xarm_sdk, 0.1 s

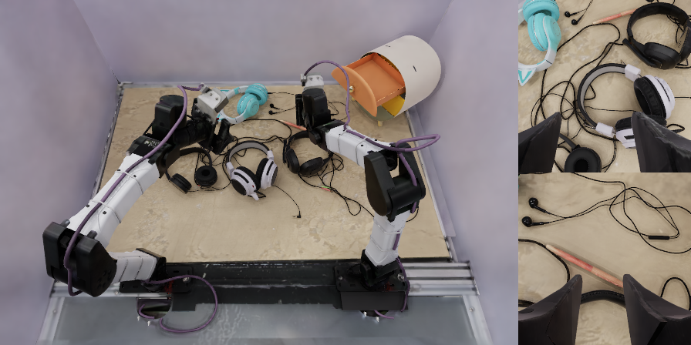R 512 -152 134, 89 0 -46, 5 -99 11, 38. L 348 109 255, 64 -63 -43, -70 -71 0, 63. Camera -161 15 954, 48 0 -88, -1 -100 0
right.set_servo_cartesian([512.0, -152.4, 133.7, 167.1, -61.5, 14.3])
right.set_gripper_position(356)
left.set_servo_cartesian([348.0, 109.1, 254.6, 179.7, -64.2, -44.3])
left.set_gripper_position(600)

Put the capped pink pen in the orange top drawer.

right.set_servo_cartesian([523.1, -130.1, 102.4, 170.8, -56.7, 28.1])
right.set_gripper_position(302)
left.set_servo_cartesian([348.0, 109.1, 254.5, 179.7, -64.2, -44.3])
left.set_gripper_position(599)
